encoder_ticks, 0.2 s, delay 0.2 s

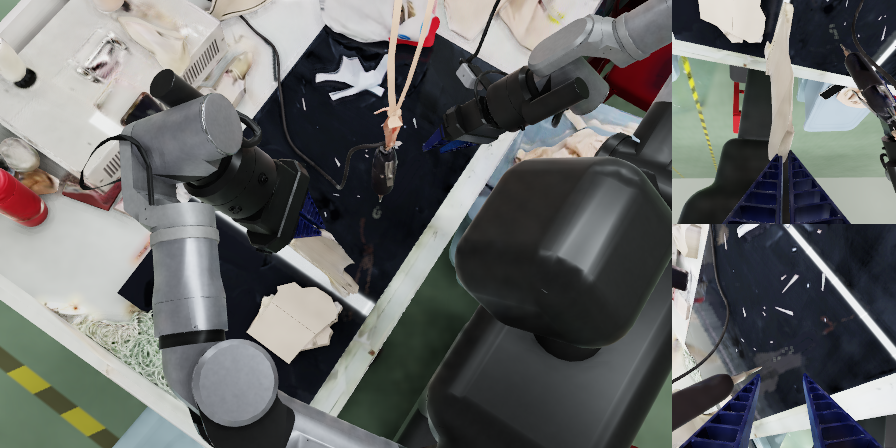R joints 13 -105 31 -129 -6 2 56, 274 -292 92, 50 37 -79, -54 -57 -61, 45. L joints -112 39 -79 -60 136 104 20, 321 11 336, -44 -19 -88, 30 -95 5, 8. Camera 157 207 1226, 16 -23 -96, -83 -56 0
2190,850,2402,585,1980,2067,2689,45,776,2494,1151,1366,3598,3226,2270,8

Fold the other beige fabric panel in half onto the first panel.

2190,850,2402,585,1980,2067,2689,45,816,2523,1131,1330,3571,3215,2303,0
